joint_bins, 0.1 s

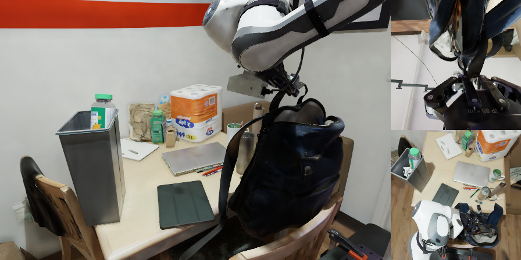R joints 7 -21 8 -133 -46 89 116, 391 -95 444, -8 -79 -61, 100 -9 -2, 17. Camera -59 508 603, 80 -48 -36, -52 -85 -3

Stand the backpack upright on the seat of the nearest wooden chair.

128 128 128 127 128 129 129 1
